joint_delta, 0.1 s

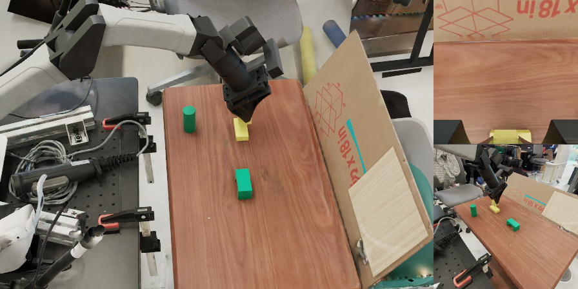R joints 15 153 132 -37 7 13, 578 147 51, 53 2 -85, 1 -100 -2, 26. Camera 452 -809 1009, 4 67 -74, 100 -6 0

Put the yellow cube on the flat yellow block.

R498510512485500491474
